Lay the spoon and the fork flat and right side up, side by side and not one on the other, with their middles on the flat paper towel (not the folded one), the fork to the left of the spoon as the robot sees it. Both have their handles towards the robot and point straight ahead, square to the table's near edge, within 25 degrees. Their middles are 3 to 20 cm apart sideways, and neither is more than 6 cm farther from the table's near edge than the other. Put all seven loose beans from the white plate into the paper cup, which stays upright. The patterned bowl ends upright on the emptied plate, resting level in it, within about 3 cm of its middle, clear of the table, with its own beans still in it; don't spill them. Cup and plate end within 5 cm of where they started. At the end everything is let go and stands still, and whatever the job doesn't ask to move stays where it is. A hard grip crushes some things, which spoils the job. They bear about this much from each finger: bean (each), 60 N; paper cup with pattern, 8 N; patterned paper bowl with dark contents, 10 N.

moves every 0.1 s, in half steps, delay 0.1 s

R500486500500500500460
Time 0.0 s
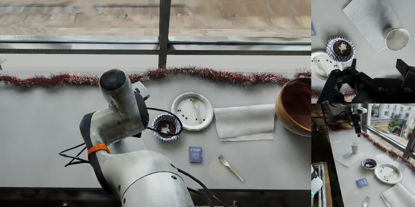C563 R476699331504599510401502517088e514595218

R500474500500500500460
R525478510500500500460
R550482520500498500462
R593506535497494500471
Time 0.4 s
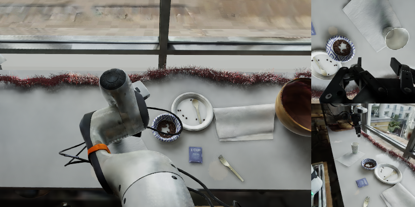C563 R476698332503599510401502517063e514595219

R628530550497492500480
R654558561494486500489
R665582570494482500500
R664596573494478500500
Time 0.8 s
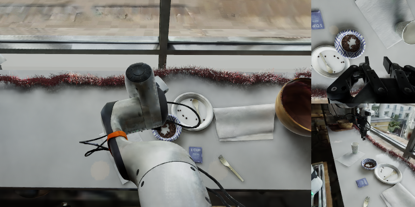C563 R494702338502600509401501514038e516595223

R663602577494476500500
R659604578493474501500
R657602582492474500500
R657600588493474498500
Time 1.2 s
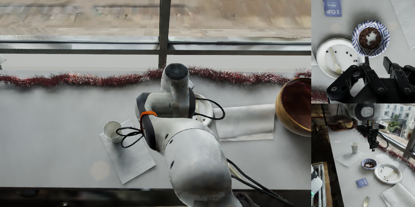C563 R519717346500600505400500504038e519596238

R656604591493474498500
R656608591494476500500
R656612591494478500500
R641610586496482498500
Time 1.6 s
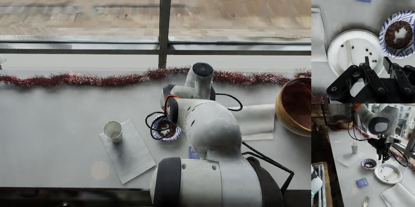C563 R542731355500600502400500493038e526601256

R623604581497486500500
R583586566499490501500
R551566551500492500500
R523536538
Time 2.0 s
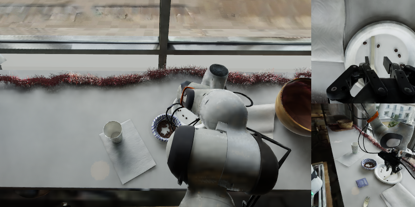C563 R559747363500600499401500487038e533610272

R510514529
R506498522
R503492519
R503492516
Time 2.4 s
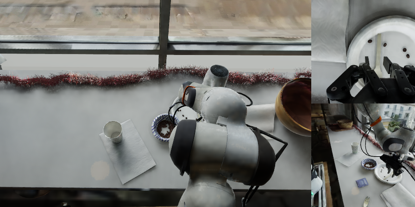C563 R561751365500600498401500486038e534613276

R502494514
R502496511
R501498507
hold
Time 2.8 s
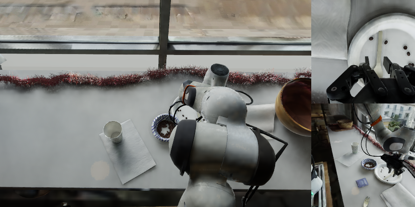C563 R561750366501600500401500485038e534613276

hold
hold
hold
hold
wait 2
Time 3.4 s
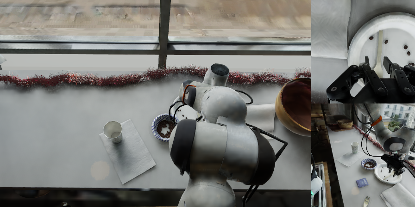C563 R561750367500600500401500485038e534613277

hold
R496504501
R493510501
R492510500
R490514501
R489516499500502500500
R489516499
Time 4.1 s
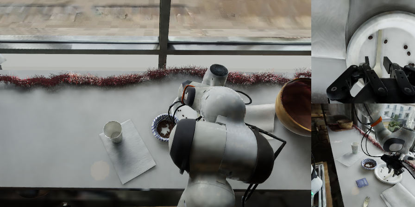C563 R560751367500600500401500484038e534614277

R489516499
R489516499500504500500
R489516499
R490518498500506500500
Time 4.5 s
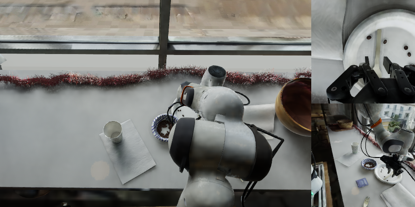C563 R559754367500600500401500484038e534615279

R492518500500506500500
R492518500500506500500
R493518498500506500500
R494518500500506500500
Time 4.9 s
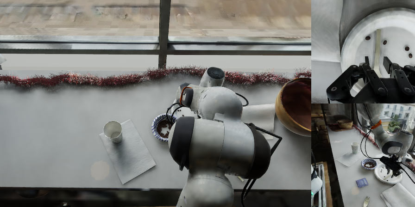C563 R558756367500600500401500484038e534616280

R494518500
R494518500
R496518501
R496522501
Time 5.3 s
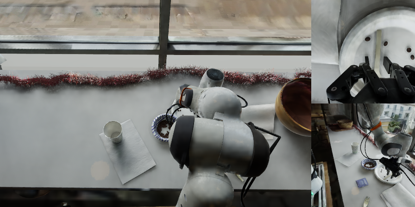C563 R558758367500600500401500485038e534617281

R496526501
R500500500500500500500
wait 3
R500500500500500500462
R500498500500500500462
R501498499500500500464
R500500497500500500473
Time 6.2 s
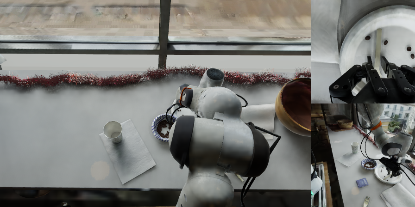C563 R558758368500600500401500485023e534617281

R500500494500500500482
R500500494499500499490
R500500494499500499490
R500500494499500499490
